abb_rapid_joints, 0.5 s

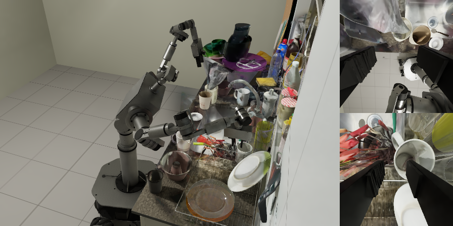R joints 87 50 -44 -46 134 93 -53, 768 -332 132, 10 29 -95, 97 -23 4, 38. L joints 55 -53 -137 -84 -134 104 -47, 523 358 293, 25 -5 -97, -16 -99 1, 72. Base. Head -2 42. Camera 556 -1677 1236, -10 82 -56, 99 12 0
T_ROB_R: MoveAbsJ [87.4,49.6,-43.7,-45.5,133.8,92.6,-53.4], vmax, fine, tool0;
T_ROB_R: g_MoveTo 37.8;
T_ROB_L: MoveAbsJ [55.4,-53.3,-136.8,-84.0,-133.9,104.5,-47.3], vmax, fine, tool0;
T_ROB_L: g_MoveTo 71.6;
Set_base [0.0,0.0,0.0];
Set_head [-2.0,42.0];

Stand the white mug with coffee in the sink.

T_ROB_R: MoveAbsJ [86.0,49.4,-43.6,-46.5,133.6,90.5,-53.3], vmax, fine, tool0;
T_ROB_R: g_MoveTo 38.0;
Set_base [-0.1,0.0,0.0];
